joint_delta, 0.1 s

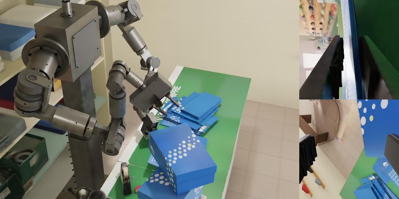R joints 158 -84 -82 -104 2 132 72, 572 -282 625, 63 30 -72, -65 -30 -70, 60. L joints 61 68 23 -58 70 57 -60, 396 104 78, 73 -64 -26, -29 6 -96, 13. Camera 910 -1471 1518, -28 78 -56, 94 34 0

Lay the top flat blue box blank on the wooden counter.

R500500500500500500500499 L491485482455445455561523
